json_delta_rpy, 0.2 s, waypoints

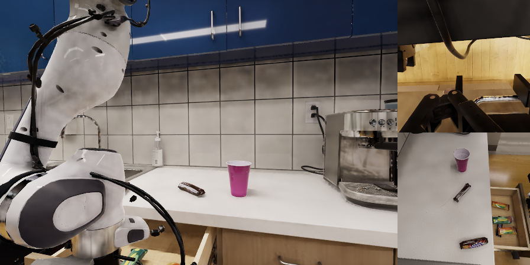R 255 -6 58, -5 0 -100, 5 100 0, 64. Camera -44 -259 444, 98 20 -3, 20 -98 -1

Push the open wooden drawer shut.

{"arm": {"position": {"x": 55.6, "y": -2.5, "z": -3.8}, "rotation": {"roll": 0.6, "pitch": -5.9, "yaw": -3.0}}}
